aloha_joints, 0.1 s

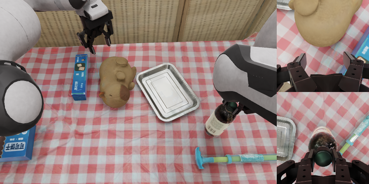R joints -13 -9 11 -141 2 131 0, 459 -270 217, -1 0 -100, -75 -66 1, 27. L joints 10 60 -27 -52 14 99 84, 740 167 136, -18 -15 -97, -66 75 1, 62. Camera 152 -11 775, 52 2 -85, 5 -100 0
[0.175, 1.039, -0.466, -0.907, 0.236, 1.722, 1.467, 0.73, -0.234, -0.153, 0.185, -2.453, 0.037, 2.286, -0.007, 0.32]

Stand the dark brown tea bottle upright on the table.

[0.175, 1.039, -0.466, -0.907, 0.236, 1.722, 1.467, 0.73, -0.235, -0.195, 0.160, -2.563, 0.047, 2.370, -0.115, 0.00]
